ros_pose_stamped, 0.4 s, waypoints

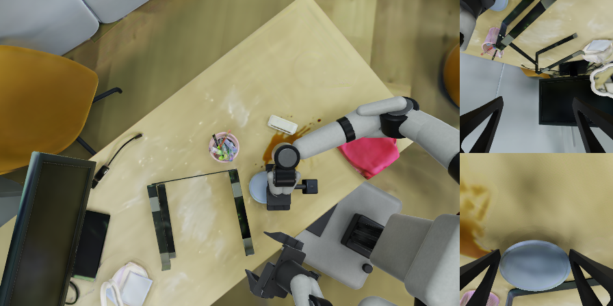R 366 20 36, -1 2 -100, -50 87 2, 88. L 364 179 352, 60 2 -80, -4 100 -1, 89. Camera 502 70 1200, 3 -6 -100, -88 -48 0
right_pose: {position: {x: 0.3663, y: 0.0200, z: 0.0357}, orientation: {x: 0.257, y: -0.966, z: -0.009, w: 0.002}}
right_gripper: {position: 0.0883}
left_pose: {position: {x: 0.3644, y: 0.1793, z: 0.3520}, orientation: {x: -0.019, y: 0.948, z: 0.002, w: 0.317}}
left_gripper: {position: 0.0894}

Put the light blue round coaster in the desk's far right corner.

right_pose: {position: {x: 0.3668, y: 0.0163, z: 0.0517}, orientation: {x: 0.259, y: -0.966, z: 0.002, w: -0.002}}
right_gripper: {position: 0.0479}
left_gripper: {position: 0.0892}
